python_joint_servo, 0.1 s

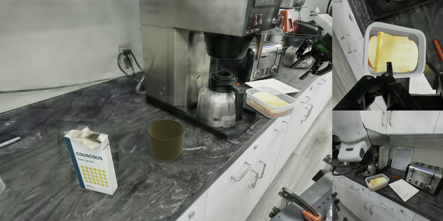R joints -16 -31 -12 -163 37 146 39, 397 -131 179, 49 26 -83, 87 -18 46, 52. Camera 42 641 426, 75 -44 -49, -52 -85 -2
arm.servo_j([-0.283, -0.549, -0.210, -2.837, 0.644, 2.548, 0.688])
arm.gripper.move(0.052)

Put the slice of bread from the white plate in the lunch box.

finish()
